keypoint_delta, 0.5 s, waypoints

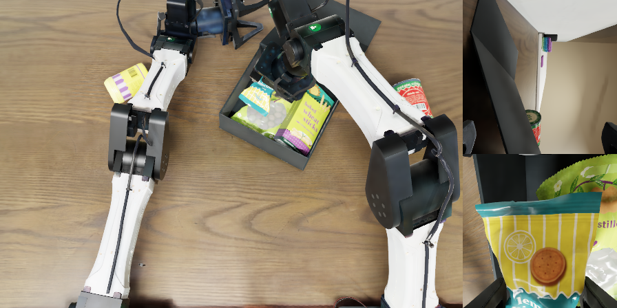R 72 807 430, -28 94 19, 84 34 -43, 50. L 64 829 609, 97 8 22, 7 -100 3, 86. Camera 913, 0 94 33, 100 0 0

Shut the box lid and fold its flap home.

R498535498490503493517506473 L500500500500496500500505500
